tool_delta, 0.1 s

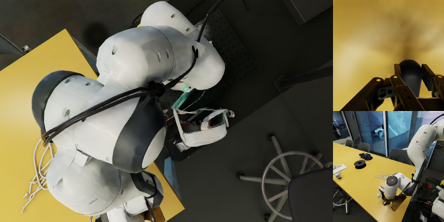R -139 949 -342, -13 99 -4, 36 1 -93, 37. Camera 997, 0 100 2, 100 0 0

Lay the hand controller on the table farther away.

R459521461499501499463
